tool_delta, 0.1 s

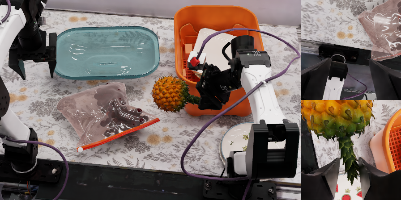R 141 958 859, -70 66 27, 30 -6 95, 36. L -317 920 928, -1 98 19, 99 -1 10, 71. Camera 1145, 0 74 67, 100 0 0

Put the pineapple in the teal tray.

R544507508487500522464 L500500500500500500499
